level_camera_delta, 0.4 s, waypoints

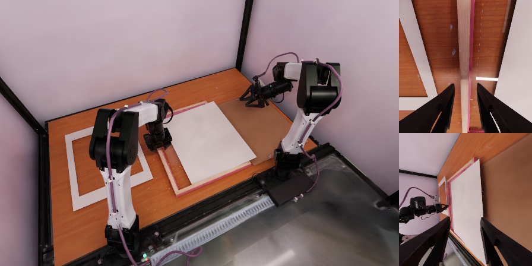R 200 634 725, -80 60 9, 60 78 18, 49. L -170 745 548, -4 100 6, 91 1 42, 36. Camera 782, 0 76 65, 100 0 0

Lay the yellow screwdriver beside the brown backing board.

R500500500500500500499 L497513497498500500499
